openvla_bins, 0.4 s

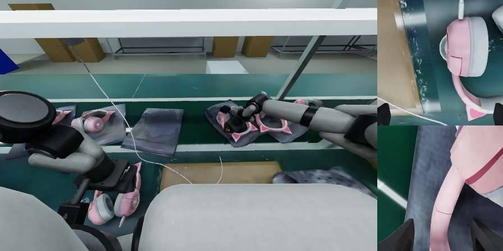R 228 22 693, -23 46 85, 76 -46 46, 44. L -196 173 337, 7 75 66, -99 -1 12, 78. Base. Camera 552, 0 -69 -72

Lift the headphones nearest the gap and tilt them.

127 129 128 128 127 128 119 128 128 128 128 128 128 226 128 128 128
